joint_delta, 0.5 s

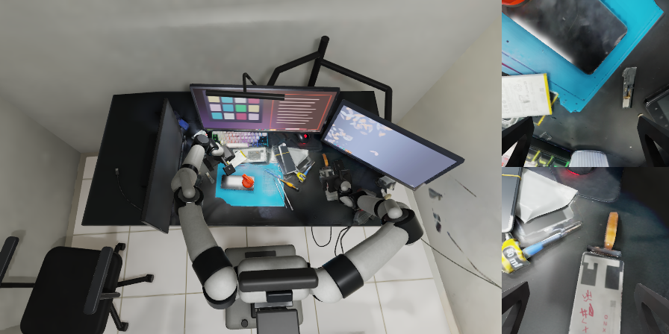R joints -88 54 -130 -87 103 -18 0, 423 -322 99, 69 16 -71, 24 -97 1, 89. L joints -74 21 -85 -42 -13 -44 -60, 506 185 97, -8 2 -100, -53 85 6, 89. Camera 15 57 1248, 38 -1 -93, -5 -100 -1

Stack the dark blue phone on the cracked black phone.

R500500500500500500500501 L529418533366370708530501
